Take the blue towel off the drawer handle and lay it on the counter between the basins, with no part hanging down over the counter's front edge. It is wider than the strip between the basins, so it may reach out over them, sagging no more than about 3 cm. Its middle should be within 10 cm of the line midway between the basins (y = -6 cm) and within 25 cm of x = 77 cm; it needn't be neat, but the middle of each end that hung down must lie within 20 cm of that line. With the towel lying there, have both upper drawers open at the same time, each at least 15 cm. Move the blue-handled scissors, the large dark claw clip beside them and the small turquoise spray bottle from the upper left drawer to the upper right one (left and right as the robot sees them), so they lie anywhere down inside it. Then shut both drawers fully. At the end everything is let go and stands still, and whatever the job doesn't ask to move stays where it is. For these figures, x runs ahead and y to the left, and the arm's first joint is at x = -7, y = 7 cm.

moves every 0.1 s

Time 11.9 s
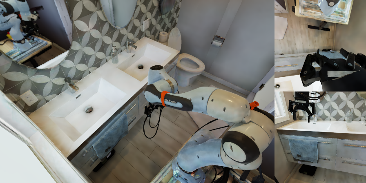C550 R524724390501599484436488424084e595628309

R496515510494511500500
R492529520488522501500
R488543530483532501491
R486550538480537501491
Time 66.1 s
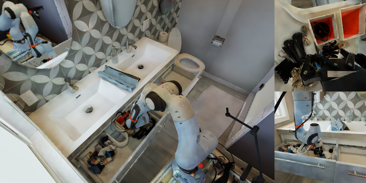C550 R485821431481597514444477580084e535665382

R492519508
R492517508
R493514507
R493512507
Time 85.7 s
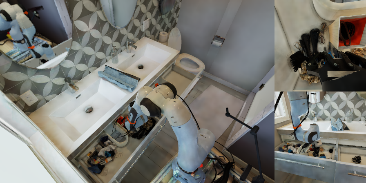C550 R493827420501600500427501569032e527664375

R498504500
R499502501
hold
hold
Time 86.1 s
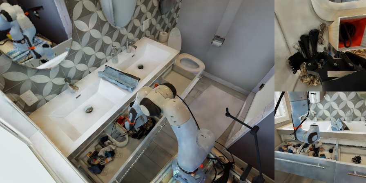C550 R492828420500600499428501569032e527665376

hold
hold
hold
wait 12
R501500499500500500492
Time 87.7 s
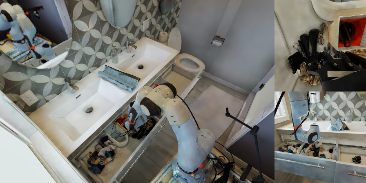C550 R492828420500600499427501568031e527665376

R501502499500500500492
R501502499500500500470
R501502499500500500476
R501502499500500500479
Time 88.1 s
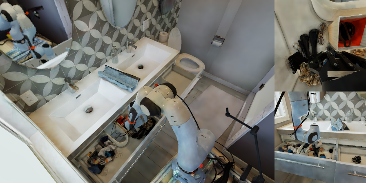C550 R492828420500600499427501569010e527665376

R501502499500500500489
R501502499500500500491
R501502499500500500491
R501501499500500500491
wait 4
R501492500
R502482501
R503466502
R503450503
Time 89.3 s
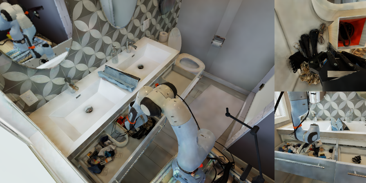C550 R492826420500600500427500569009e528663375

R505436504
R506428504
R507443501
R506460498
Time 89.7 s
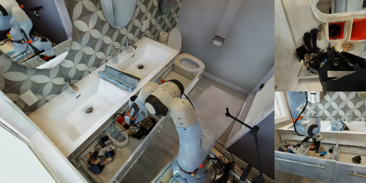C550 R492811423498600500427499569009e533653370

R505478496
R505489496
R504493497
R502493499
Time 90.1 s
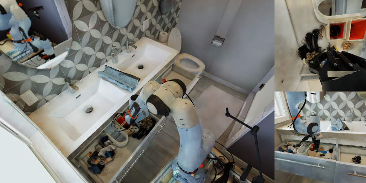C550 R494809421499600499427500569009e535651369

R501492500
R500492501
R500494501
R500497501
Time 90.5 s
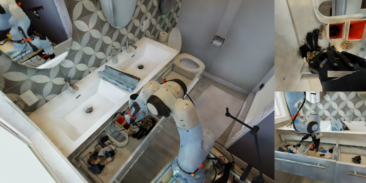C550 R494807422500600499427501568009e535649367

hold
R501502500
R501502499
R500502500
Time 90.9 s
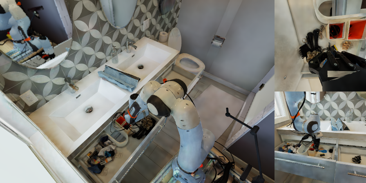C550 R494806421500600499427501568009e535649367

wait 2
R499501501
R499501501
R499501501
R499501501
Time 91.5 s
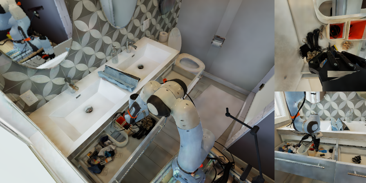C550 R494806421500600499427501568009e535649367

R499501501
R499501501
R499501501
R499501501
R499501501
R515495515
R531489529
R546485542
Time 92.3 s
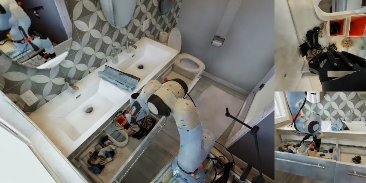C550 R498806425500600500428501569009e537649368

R555482550
R558483550
R557486547
R555490545
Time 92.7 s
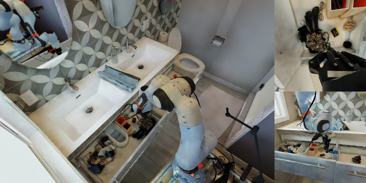C550 R515802441501600501429500570009e544648373

R553494544
R552496545499498501491
R552499547
R551504546
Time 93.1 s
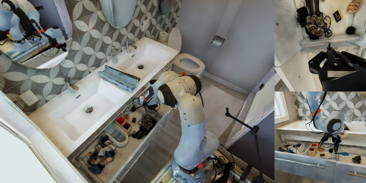C550 R532800455501600502429499570009e552649378

R549508546
R541518541
R534527536
R521542527
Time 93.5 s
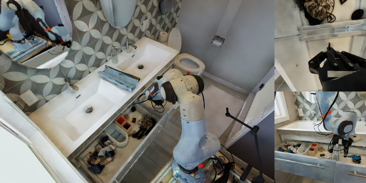C550 R546803466501600502429500570009e556654385

R512553520498499501491
R503561515
R499564514
R496556513500498503491
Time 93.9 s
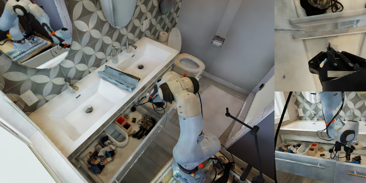C550 R549818468503600500429502570009e556665392

R496547512500498503491
R496533511501499504491
R496523511501499504491
R496513509501499504491
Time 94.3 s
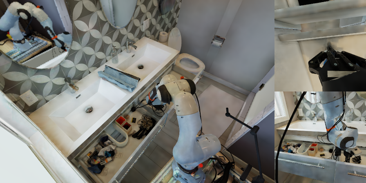C550 R549827469503600500429502570009e555673396

R496507508501499503491
R496504507501499503491
R496504506501499503491
R496504505500499503491
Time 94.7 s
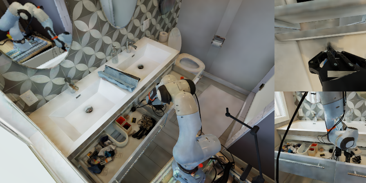C550 R549828470503600500428502570009e555673397

R496505504500499503491
R497504504
R499504503
R500503502
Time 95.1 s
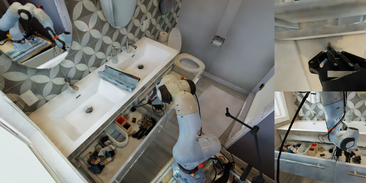C550 R548828471500600500428500569009e556674397

R500503500
R500503499
R500503498
R500503498
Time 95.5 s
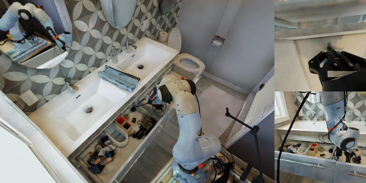C550 R548828472500600500428500569009e556674398

R500503498500500500523
R500503498500500500523
R500503498500500500522
R500500500500500500512
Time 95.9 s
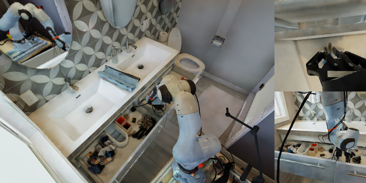C550 R548829471500600500428500569031e556675398

R500500500
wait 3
R500480500
R500460500
R500441499
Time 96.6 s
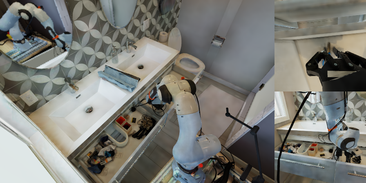C550 R548827473499600501428499569032e556673397

R500425496
R497423482
R494428470496500498500
R483445449494499496500
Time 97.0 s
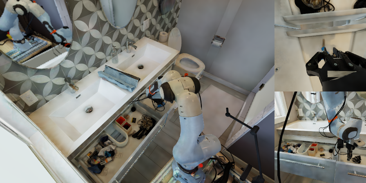C550 R545810474498600501427498569032e556662391

R474460435493499494500
R466473423492500493500
R463479418492500492500
R463481417493500492500
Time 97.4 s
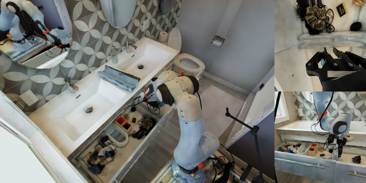C550 R533805456502600495426505567032e550654382

R466480419493501492500
R468479420493501492500
R469479422493501492500
R470479423493501492500
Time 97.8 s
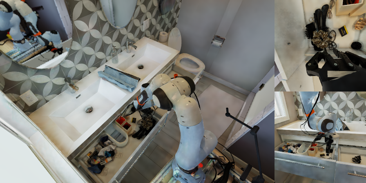C550 R519804435507599488425513565032e543649373

R470479424494501492500
R470479424494501492500
R469480424494500492500
R468480425494500492500
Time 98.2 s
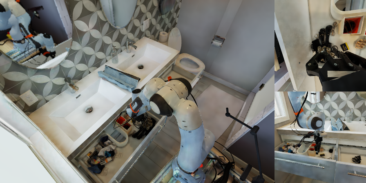C550 R506802415512598482425521562032e538646365

R468481426494500493500
R469481427494501493500
R469481428495501493500
R470482430495501493500
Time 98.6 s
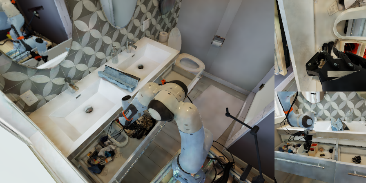C550 R494801397517596477425528559032e534644359

R470484432495501493500
R472486437497502494500
R472488442498503496500
R473489446499503496500
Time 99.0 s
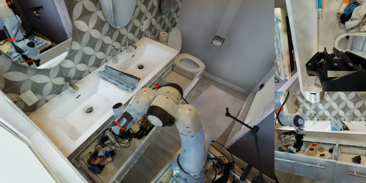C550 R482800376520594473425533557032e530644352

R474491448500503497500
R485491464500503497500
R495492479500503497500
R504493493501503497500
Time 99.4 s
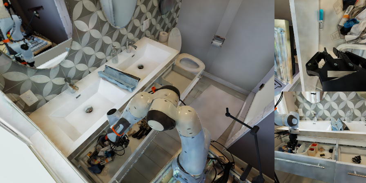C550 R475799365521594473425533557032e528644349

R507494499501503497500
R508494500501503497500
R508494500501503497500
R508494500501502497500
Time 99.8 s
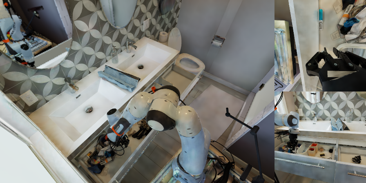C550 R475799365521594472426534559032e528644349

R506494499
R504494499
R503494498
R502496499
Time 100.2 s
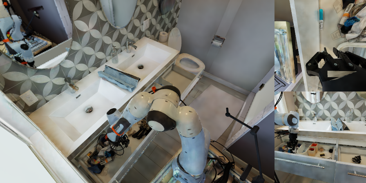C550 R476798365522594472428535560032e528644348

R503498500
R504500500
R503501500
R502501500
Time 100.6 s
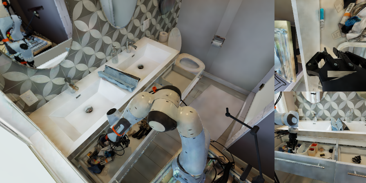C550 R477797364523594473427535559032e529643347

hold
hold
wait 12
R488504484499500498500
R477508467498499496500
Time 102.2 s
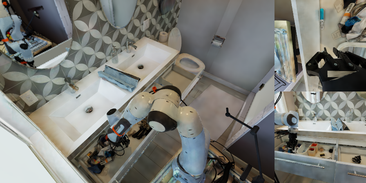C550 R476797363523594473427534559032e528643347

R466511452498499494500
R458515443497499493500
R456517442497499492500
R456519444497499491500
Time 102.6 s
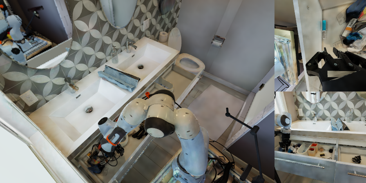C550 R467799347527593474427538557032e523646342

R460522449496500491500
R463525453496500491500
R472530460497501493500
R480535465497501494500
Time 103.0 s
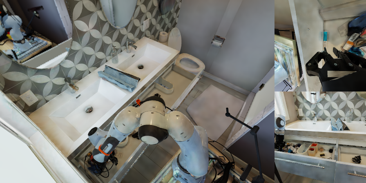C550 R458804333533591473429542556032e515653339

R489539469498501496500
R494541472498501497500
R494531480498502498500
R493521487498502499500
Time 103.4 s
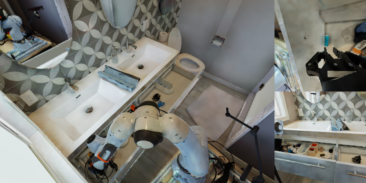C550 R459812327535590473429544555032e510659337

R491512492498503499500
R490507495498503500500
R491506495498503500500
R492506495498502499500
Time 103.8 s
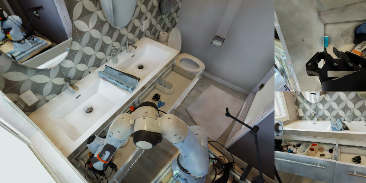C550 R458814326535590473430544556032e509661337

R494506495
R496505496
R499503496
R501500498
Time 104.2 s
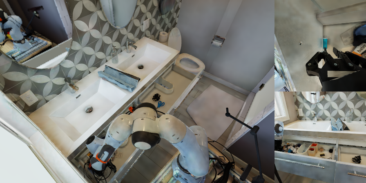C550 R456816325535589471431545556032e508663337

R501498499
R501497500
R501497500
R502498500
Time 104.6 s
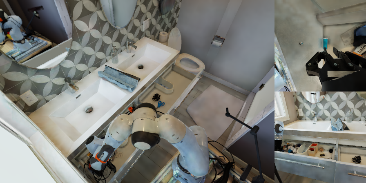C550 R456816325536589471431546556032e508663337

R502498500
R502498501
R502498501
R502499501
R502498501
R502498501
R502498501
R502498501
R502499501
R502499501
R501499501
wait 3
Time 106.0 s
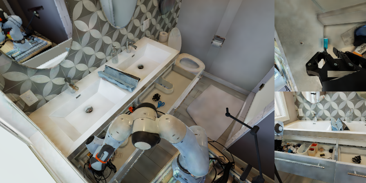C550 R457815325536589471431546556032e508663337

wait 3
R503508495
R506515492
R506516491
R504520491
R502522491500501502500
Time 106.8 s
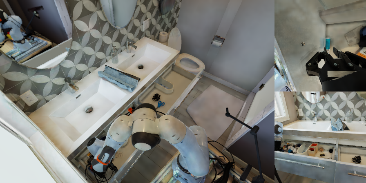C550 R460817323537588472431547555032e507663336

R500522492
R499519494
R497518495
R496517496
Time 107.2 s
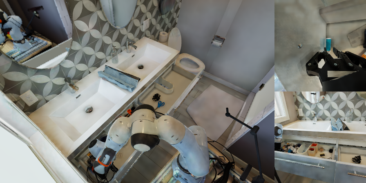C550 R461820322537589472431546556032e507665336

R495517496
R495516496
R494516496
R493516496
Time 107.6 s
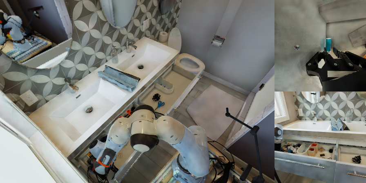C550 R462822322537589472431546556032e506666336

R493516496
R492515496
R492513496
R491512497
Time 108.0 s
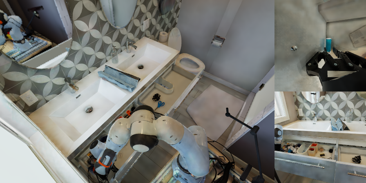C550 R462823322537589472431546556032e506666336

R491511497
R491510497
R491510497
R492510497
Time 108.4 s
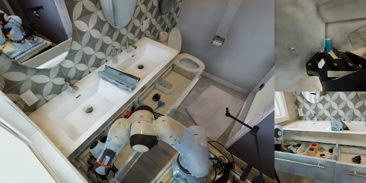C550 R461825321536589472431546557032e505667336

R494508497
R496505497
R497502499
R498502499
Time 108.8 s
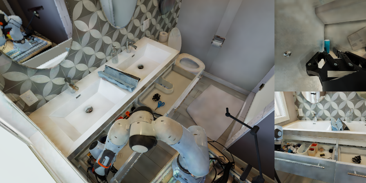C550 R460826321535589471431545556032e504669336

hold
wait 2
R498501502
R497501503
R494502506
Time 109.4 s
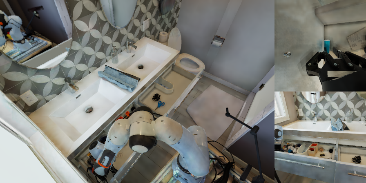C550 R459826321535589471431545556032e504669336

R493502508
R492503509
R493503511
R494504511
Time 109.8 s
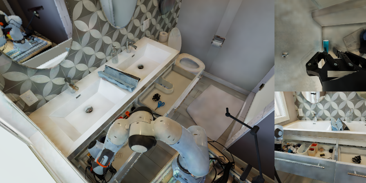C550 R456826322534589471430545556032e504670336

R496504511
R498504511
R500504510
R503503508
